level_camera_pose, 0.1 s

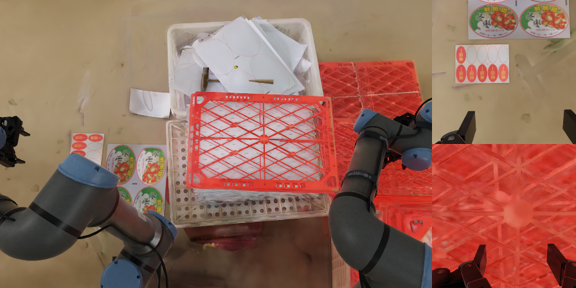R 596 1343 388, -2 98 -20, 100 1 -3, 66. L -613 1266 422, 25 97 -1, -2 0 -100, 87. Camera 1588, 0 94 33, 100 0 0
R649836347498598480600501497066 L347816355525597499498500400087

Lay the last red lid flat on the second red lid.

R649836347498598480600502497063 L347816356525597499498500400087
